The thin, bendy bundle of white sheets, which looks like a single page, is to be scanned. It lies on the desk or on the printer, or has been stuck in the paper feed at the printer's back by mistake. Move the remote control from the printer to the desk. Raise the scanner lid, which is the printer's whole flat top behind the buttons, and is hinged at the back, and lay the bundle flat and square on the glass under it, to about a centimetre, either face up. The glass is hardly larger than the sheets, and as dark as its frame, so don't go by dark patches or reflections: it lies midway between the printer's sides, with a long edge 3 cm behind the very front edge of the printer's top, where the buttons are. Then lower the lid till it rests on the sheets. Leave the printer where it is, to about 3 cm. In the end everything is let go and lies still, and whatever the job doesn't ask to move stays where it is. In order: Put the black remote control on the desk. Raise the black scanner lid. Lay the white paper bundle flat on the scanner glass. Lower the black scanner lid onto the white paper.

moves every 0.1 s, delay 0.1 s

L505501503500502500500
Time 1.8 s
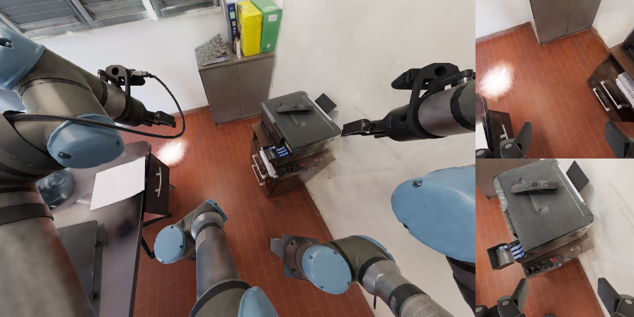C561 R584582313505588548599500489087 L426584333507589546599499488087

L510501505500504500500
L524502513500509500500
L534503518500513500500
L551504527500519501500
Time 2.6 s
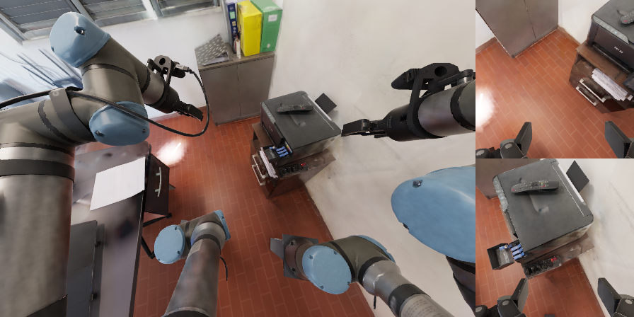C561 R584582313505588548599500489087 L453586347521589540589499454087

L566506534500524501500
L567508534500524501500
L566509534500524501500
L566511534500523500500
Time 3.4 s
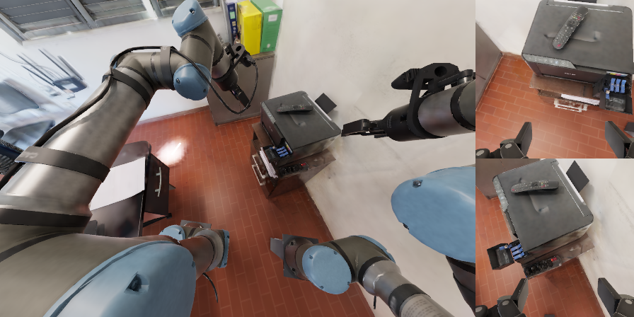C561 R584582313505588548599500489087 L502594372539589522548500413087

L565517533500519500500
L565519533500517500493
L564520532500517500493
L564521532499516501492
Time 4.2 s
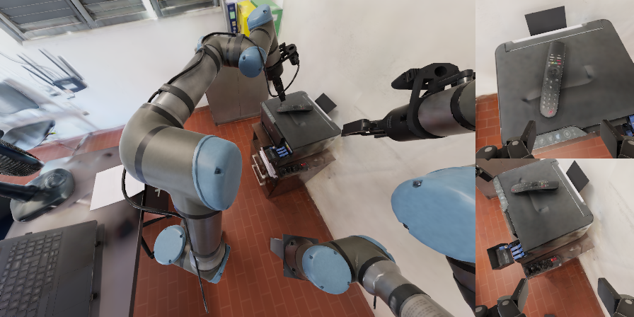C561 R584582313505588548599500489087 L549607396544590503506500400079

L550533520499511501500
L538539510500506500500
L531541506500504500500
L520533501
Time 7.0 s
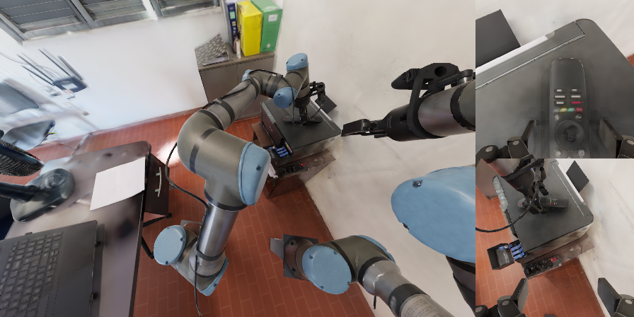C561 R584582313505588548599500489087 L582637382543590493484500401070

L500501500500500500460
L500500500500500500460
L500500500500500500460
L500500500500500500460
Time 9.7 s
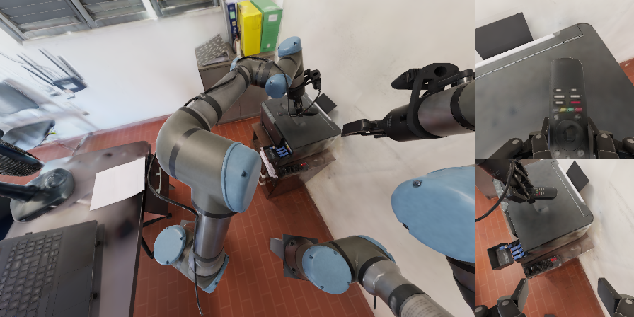C561 R584582313505588548599500489087 L569624383543590497495499400044

L422494506501470500490
L417494506500469499490
L414494506501467499490
L414494506501468500490
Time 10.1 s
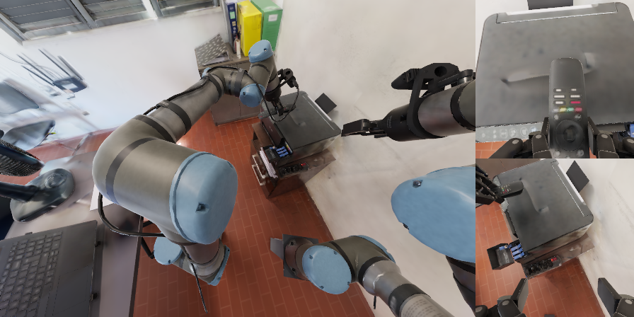C561 R584582313505588548599500489087 L540622385541590513531499405044

L414494506501468500490
L413495506500468500490
L413495505500467500490
L414496505500467500490
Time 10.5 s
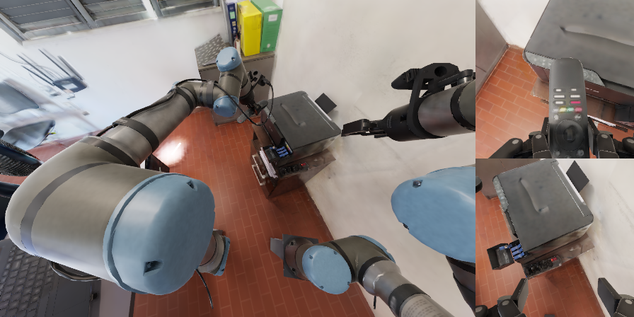C561 R584582313505588548599500489087 L509621387532590528567500425044

L413496503501467500490
L413497501501467500490
L413498498501467500490
L414500497500467500490
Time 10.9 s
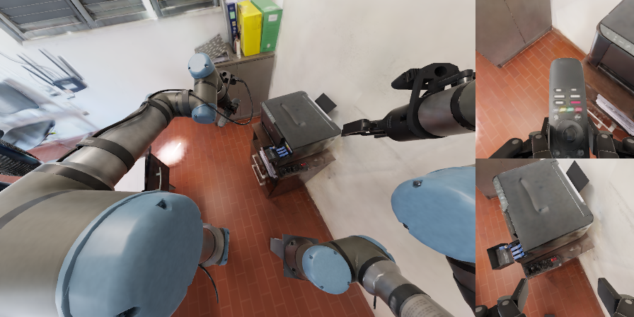C561 R584582313505588548599500489087 L477621388517590539591500459044

R496504502501501500500 L413501494501467500490
R492509503502503499500 L413502493501467500490
R482521508506506498483 L413503490501466500490
R475529512509509497483 L414503489500466500490
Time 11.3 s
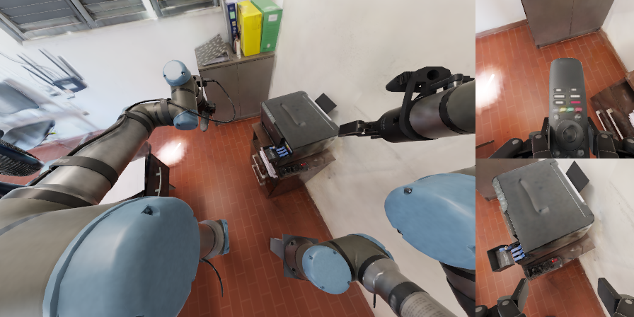C561 R582584314507587549599500487087 L445622385500590543600500501044

R464541517512512496467 L415504486500466500490
R458547519514514495482 L415505484500467500490
R453552521515515494465 L415507481501466500490
R453552521516515494481 L415508480501466500490
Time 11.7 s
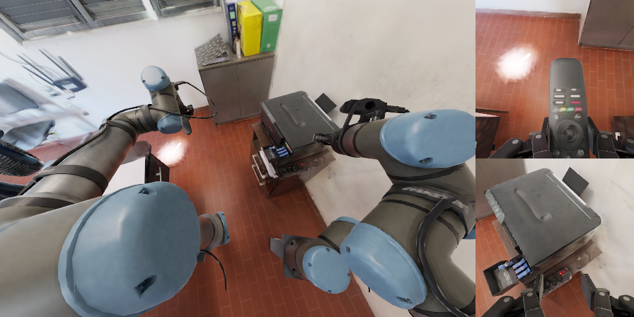C561 R569600320520578560596497472051 L414624380482590539590500543044

R454552521515516495464 L417510478501466500490
R454552521515515495481 L418511477500467500490
R462549520513513495469 L418512474500466500490
R469545519511511496485 L418511474500466500490
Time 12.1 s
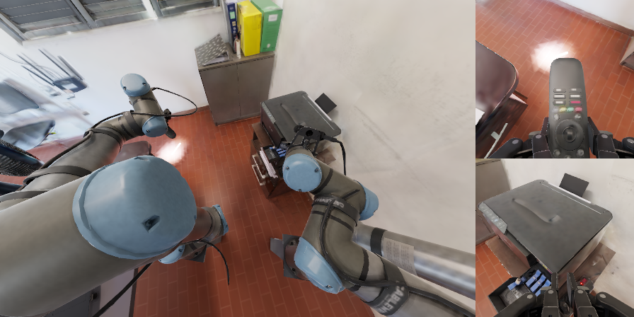C561 R553619328537564568588498453014 L384628372467590528564500577044

R485540519507507497486 L418511473500466500490
R494537519504505498500 L418512474500467500490
R504527516 L419512474500467500490
R505520512 L420512474500467500490
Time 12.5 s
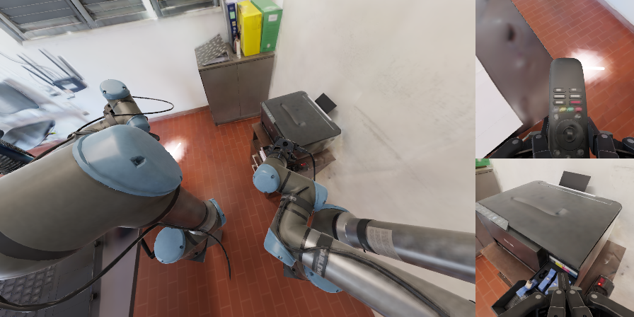C561 R547633335546556569584500445000 L354633362458590511526500596044

R504509506 L428510476500470500490
R502505502 L436510478500473500490
L450516484500481500490
L458523487500485501490
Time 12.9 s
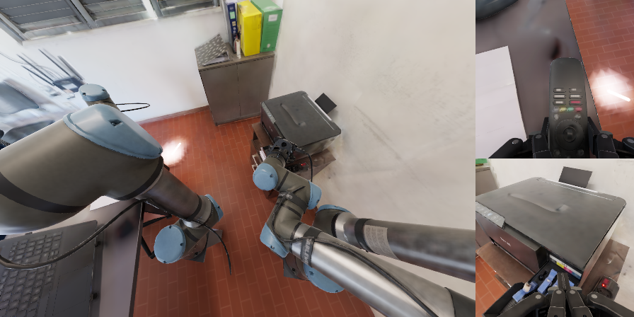C561 R548637337546556569583499445000 L328638354457590496490500599044

L469532491500492501490
L474536492500494501490
L483531495
L489523497
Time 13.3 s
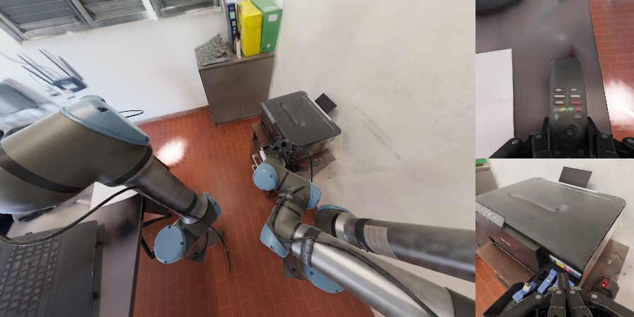C561 R548637337546556569583499445000 L317649351457590491479500598044

L495514499
L498512499
L499506499
L500503499
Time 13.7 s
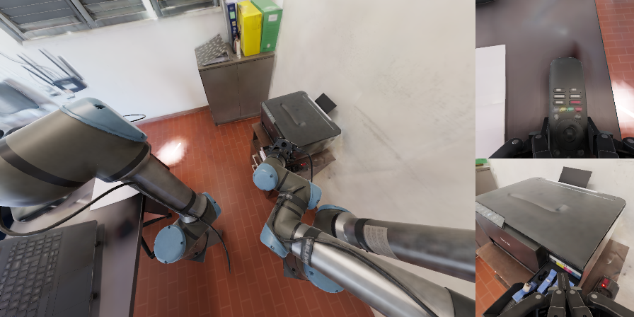C561 R548637337546556569583499445000 L315655350457590491478500598044

L501503498
L501503498
L501503498
L501503498
L501503498
L501503499
L501503498
L501503498
L501503498
L501503499
L501503498
R502505503 L501502498500500499526
R504510506 L501502498500500499526
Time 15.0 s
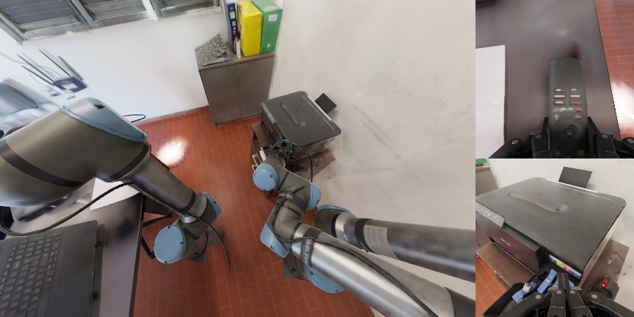C561 R548637337546556569583500445000 L315655351457590491478499598044

R508516509 L501502499500500499526
R509518510 L499500499499500499519
R511515508 L500493500500500499507
R510509507 L500486500
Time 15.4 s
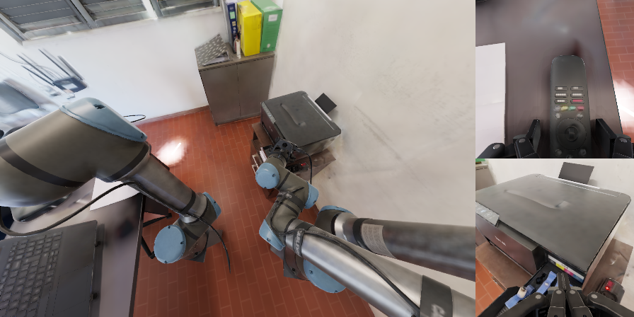C561 R551642341546556569583500445000 L316655350458590490478500598070

R511503505 L502469501
R511502505 L503457501
R508495503 L508449499498502501500
R504489502 L514452496495504501500
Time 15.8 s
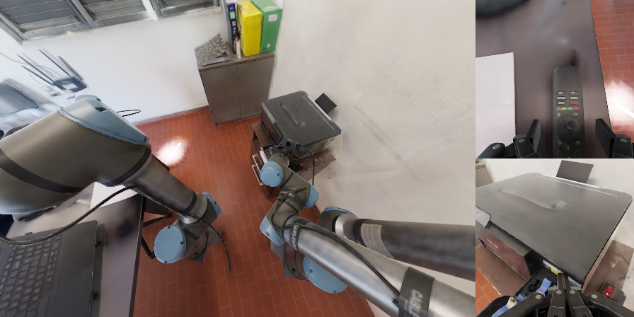C561 R555644343546556569583500445000 L316644350458590490478500598070

R502482501 L522465489490510502495
R503480502501500500500 L527478483487514502495
R509468504502500499500 L535492476482519502490
R515457506503500498500 L540497473479522501494
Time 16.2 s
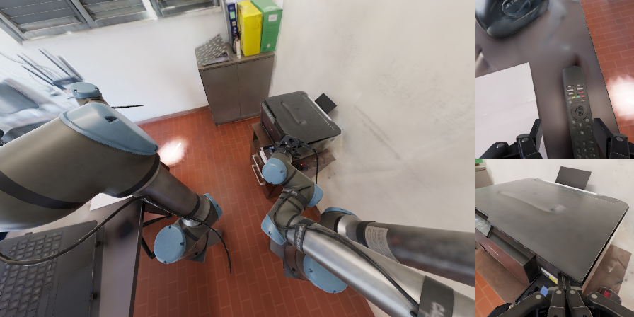C561 R556638343546556569583499445000 L324633345455588484491513599065

R521446508504500498500 L543501471478524501489
R523443508504500498500 L543501471478524502494
R527442509504500498500 L543500471478523502489
R529443510504500497500 L543500471477523502495
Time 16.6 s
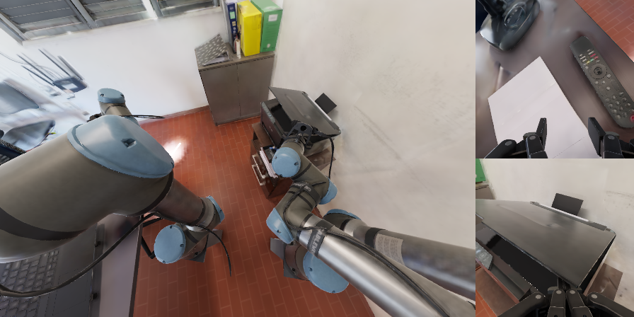C561 R563619346548551572583500445000 L340634335447581475519540590054

R534447512504500497500 L542500471478523502490
R536448513504500498500 L543501471478524502495
R541453514504500498500 L542500471478524502489
R543456515504500498500 L543501471477524502494
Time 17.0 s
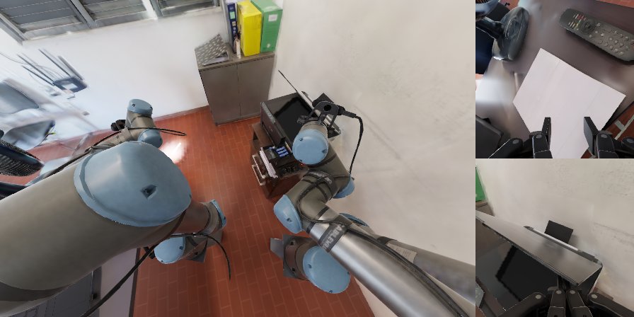C561 R576600350549546574583500445000 L355634324437572470541564565043

R548463517503500497500 L540502473479522503490
R550466518503500498500 L538503474480521503495
R547474517503500498500 L527510479482516506493
R542480515503500498500 L519517483484513510500
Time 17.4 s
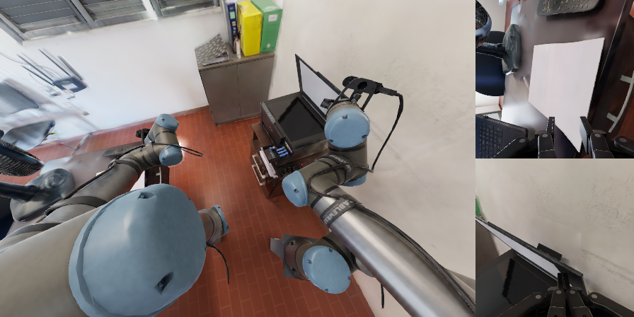C561 R593586356550541576583500445000 L370636314426561471552579532033

R535487512502499498500 L506526490488507514500
R531490511502499499500 L500529493491504515500
R524493508 L496524497494500512500
R519494507501500499500 L497517498496500509500
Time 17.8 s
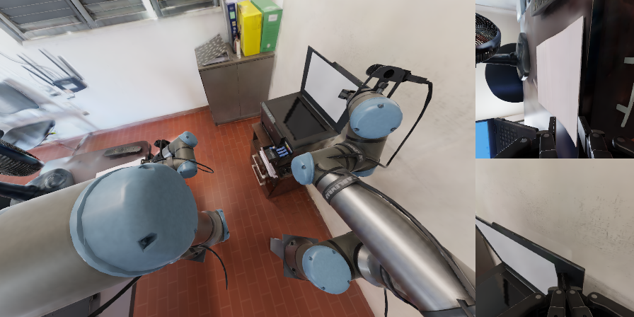C561 R606581360551538577584500445000 L372645310415543470541590514030

R510496504 L498507499499500504500
R504498502 L499503500
hold
hold
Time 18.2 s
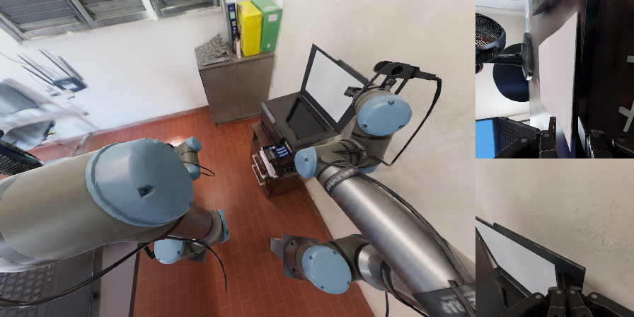C561 R610580362551537577584500445000 L371648310413538469536593512030

hold
R496497496 L498502498499500503500
R493495491 L496504495498500505500
R488492476499499500500 L494508491497500509495
R485492464497499500500 L493510490497500510495
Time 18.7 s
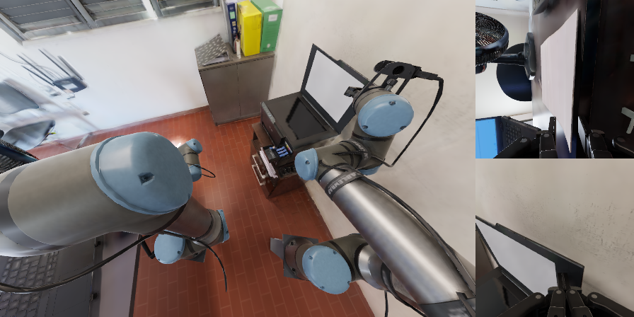C561 R609579359551537577584499445000 L370649309411534468532594511030

R490499454492496500500 L491509491497500508494
R498507452488494500500 L490505492498500505500
R508518446482491500500 L489501494
R513523440479490500500 L490499495
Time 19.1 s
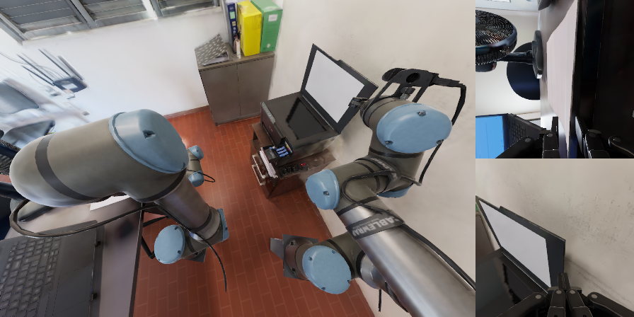C561 R606580343547546575587493450000 L367651306409525468523597508024

R517528435477489500500 L489497496
R518529434478490500500 L490496496
R520530435480491500500 L489494495
R521530436482492500500 L490492495
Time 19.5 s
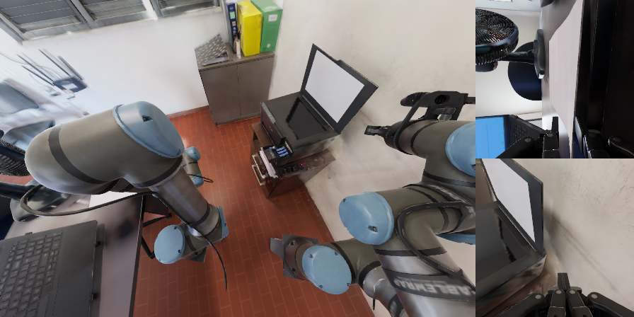C561 R612589320537566565592482466000 L363650304409524468523597508024

R522531437484494500514 L488494495
R523532437485495500513 L487496495
R525533438487497500524 L487499495
R526533439489497500512 L488499496
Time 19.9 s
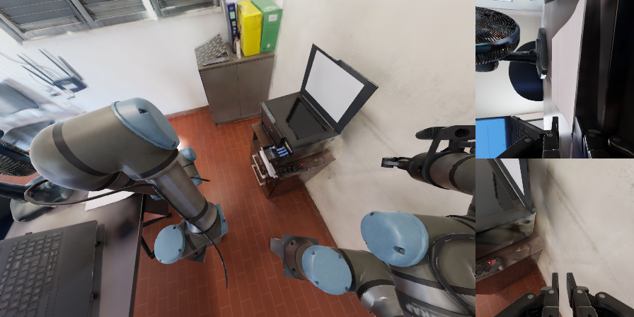C561 R620601297533578553594476477014 L359648302409524467523597508024

R527534440491499500525 L493500498
R527534441492499500514 L497500499
R524530448493500501519
R521527454494499501508
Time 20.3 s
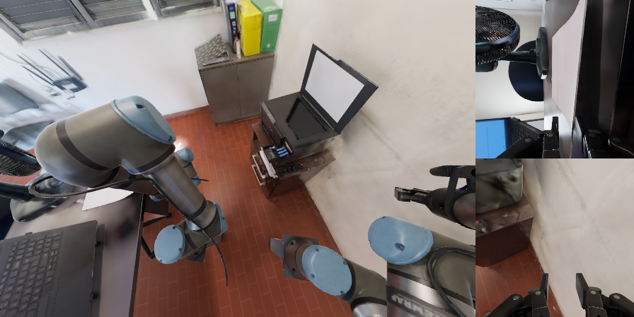C561 R630613275532584544595473482039 L356648302409524467523597508024

R514519469496500501511
R510513479497500500500
R504505492
R502503496
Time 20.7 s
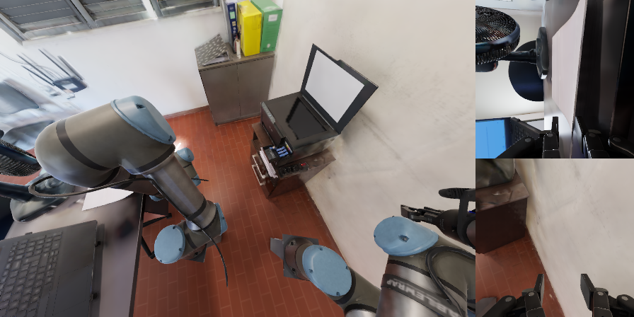C561 R635619264531586540595473483050 L356648302409524467523597508024

hold
hold
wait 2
L500503500500500500476
L500505500500500500476
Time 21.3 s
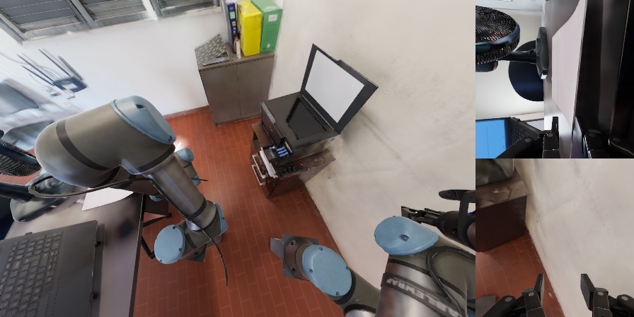C561 R636620263531586539595473484050 L357648301409524467523597508023

L500506500500500500477
L500504500500500500493
hold
hold
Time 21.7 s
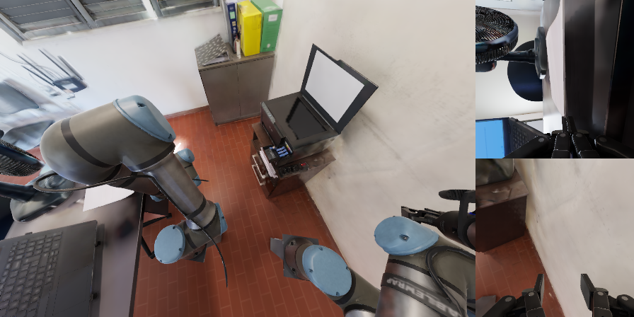C561 R636620263531586539595473484050 L357649301409524467523597508001

L505500502501500498500
L509500503501501496499
L520501506503501493500
L527502508503501492500
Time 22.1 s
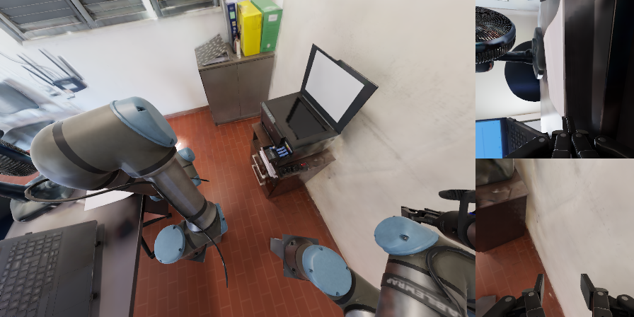C561 R636620263531586539595473484050 L359650302409528468526596508001

L533503510503501494500
L533504510502501496500
L527504509
L521502507
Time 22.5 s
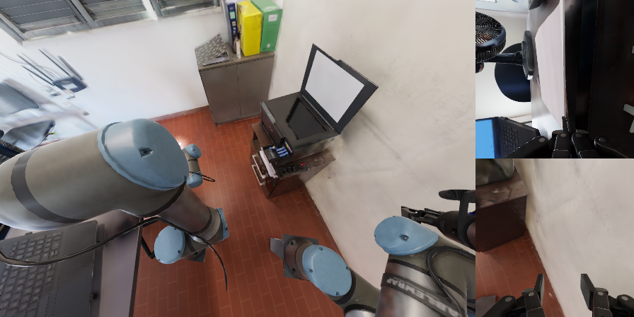C561 R636620263531586539595473484050 L370651305411535470533594511001

L510501504500501500536
L504500502500501500536
L500500500500501499534
L500500500500500500521
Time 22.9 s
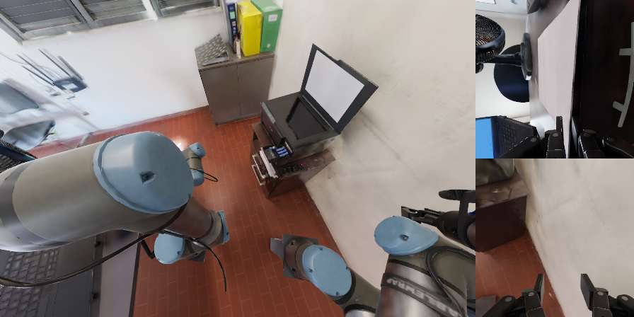C561 R636620263531586539595473484050 L374652307411536471534593511021

L500500500500500500509
hold
hold
hold
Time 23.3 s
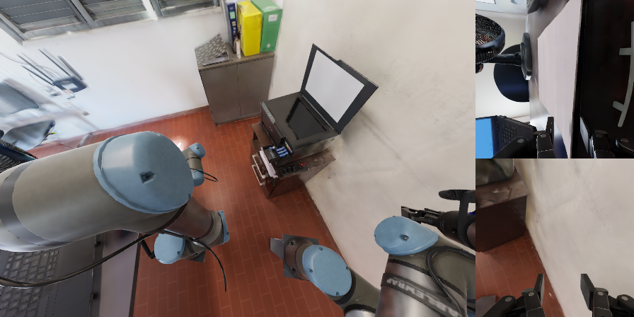C561 R636620263531586539595473484050 L374652306411536471534593511036

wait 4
L497502504
L495504509500501500500
L489506515500502501500
L485506518500502501500
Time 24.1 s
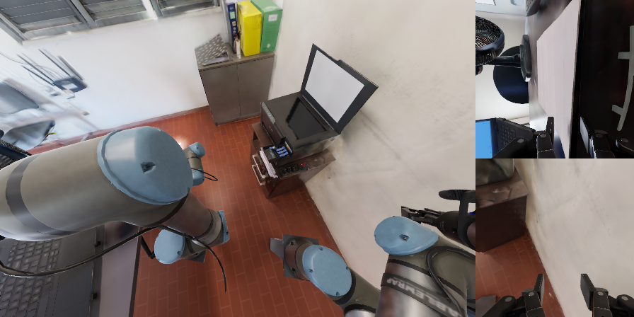C561 R636620263531586539595473484050 L373653309411536472534593511036

L481505519
L481503518499501501500
L483502514
L486501511
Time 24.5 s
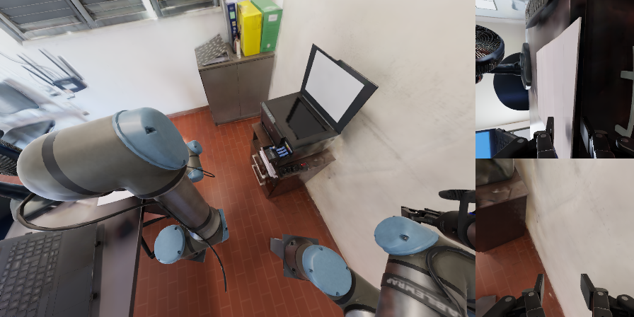C561 R636620263531586539595473484050 L367655316410534473533594510036

L492500506
L497500502
hold
hold
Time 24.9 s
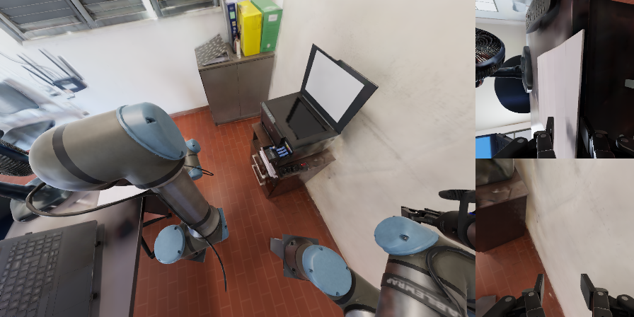C561 R636620263531586539595473484050 L364655318410534473533594509036

L499498500500500500464
L499496499500500500464
L500495500500500500466
L500496500501499500481
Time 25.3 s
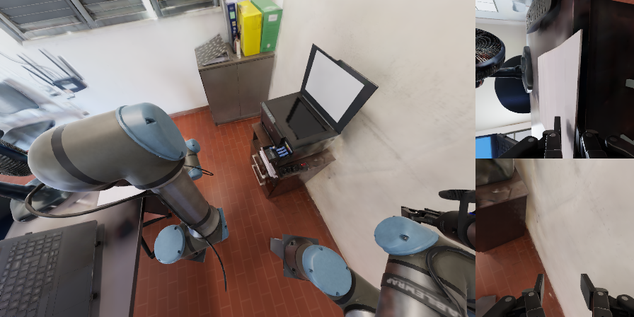C561 R636620263531586539595473484050 L364654318410534473533594509011

L500498500
hold
L500493500500501498500
L500487500499501496498
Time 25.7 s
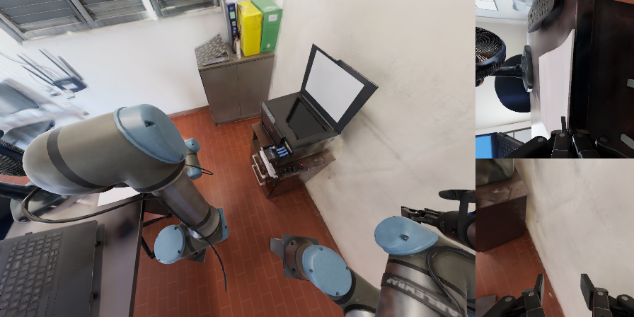C561 R636620263531586539595473484050 L364653318410534473533594510003

L501472500498501492498
L501462500498501490498
L501449500499502488498
L501445500500503488498
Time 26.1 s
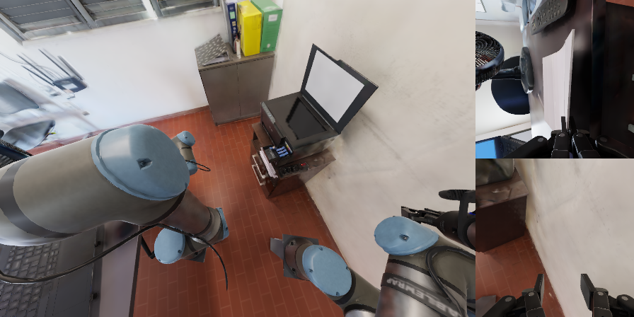C561 R636620263531586539595473484050 L364643318414543474543590507003

L502436501502503487498
L502432501503503487498
L506430504503504488498
L509431506502506490498
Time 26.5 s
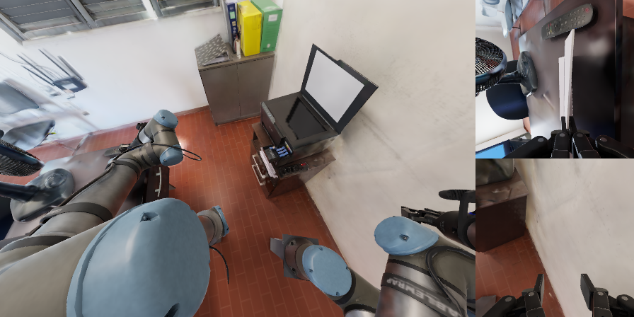C561 R636620263531586539595473484050 L365620318421557478557582506002

L517432514502510492498
L523432519501512494498
L533437527501516496498
L538442531500517497498
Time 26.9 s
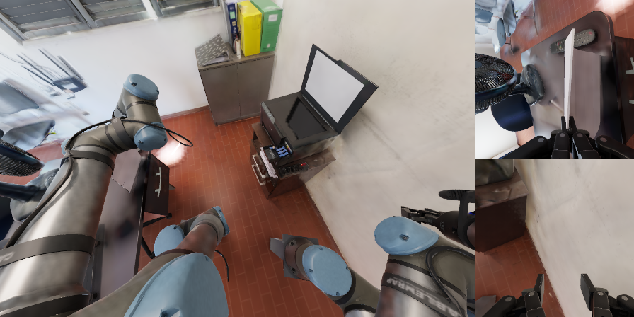C561 R636620263531586539595473484050 L372595324425565489565576500002

L547454539500519499498
L552462544500520500498
L559476550501521501498
L561483551501520501498
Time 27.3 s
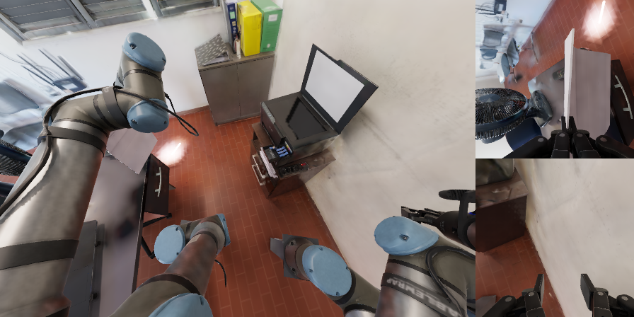C561 R635620263531586539595473484050 L389579339425566508564575484002

L563488553501520501498
L563488552501520502498
L564488552501520502498
L564489551501519502498
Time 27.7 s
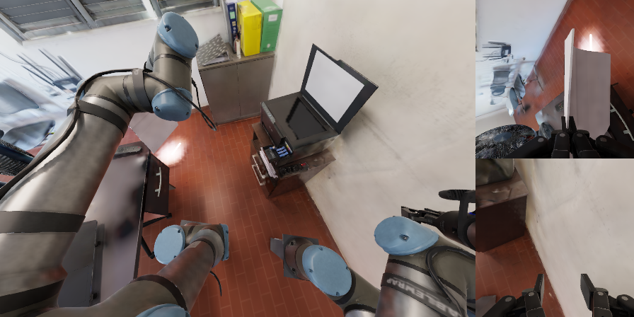C561 R636620263531586539595473484050 L412574358429565528557576469002

L566489549500519502498
L568491546500518501498
L571493543500517501498
L571493540501516501498
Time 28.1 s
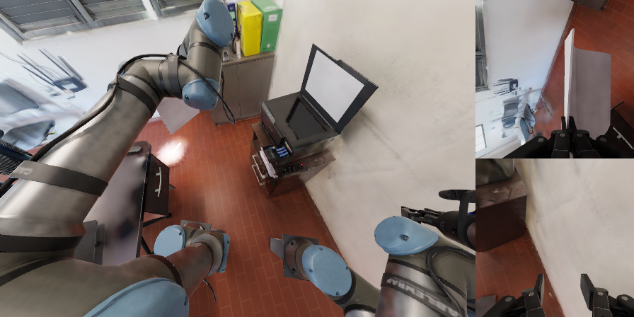C561 R635620263531586539595473484050 L437570376436563544547577457002

L572495536501515501498
L571496533501514501498
L572498530501513501498
L572498527501512501498
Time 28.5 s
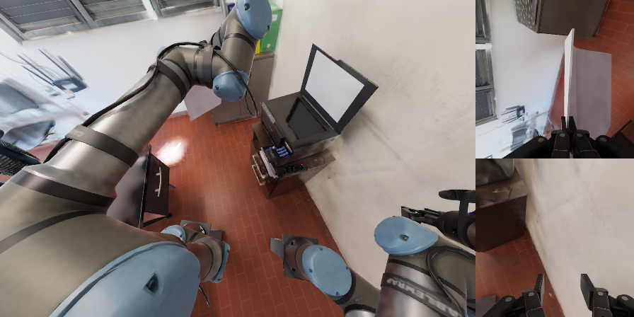C561 R636620263531586539595473484050 L463568389445562557537578450002

L573499524501511501498
L573500521500510501498
L574502518500510501498
L575502517500509500498
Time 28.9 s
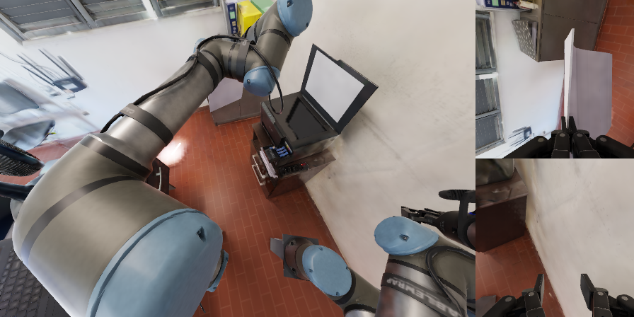C561 R636620263531586539595473484050 L490568398453561564528579446002

L575503516501508500498
L575503515501508500498
L575503514501508501498
L575503515500508501498
